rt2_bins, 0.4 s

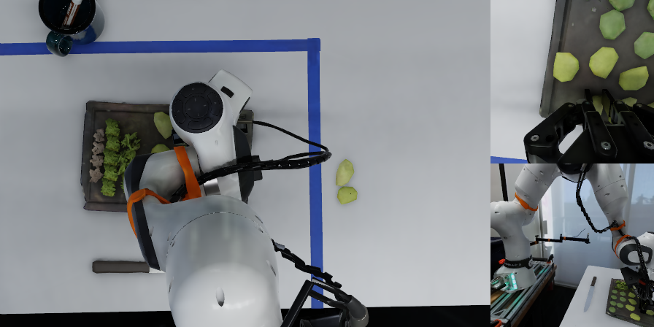R 584 8 26, 0 0 -100, 0 100 0, 22. Camera 450 -32 1117, 7 -1 -100, -15 -99 0

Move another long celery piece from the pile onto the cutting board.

0 128 128 146 128 128 127 117
